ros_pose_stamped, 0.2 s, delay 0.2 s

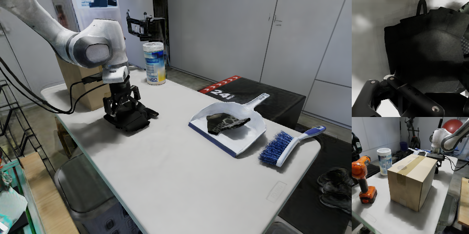R 455 19 31, 1 -2 -100, 99 13 0, 86. Camera 165 -593 434, 57 62 -54, 73 -69 -3
pose: {position: {x: 0.4553, y: 0.0186, z: 0.0314}, orientation: {x: 0.659, y: 0.752, z: -0.005, w: 0.009}}
gripper: {position: 0.0862}

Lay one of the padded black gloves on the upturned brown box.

pose: {position: {x: 0.4427, y: 0.0218, z: 0.0297}, orientation: {x: 0.662, y: 0.750, z: -0.005, w: -0.004}}
gripper: {position: 0.0233}
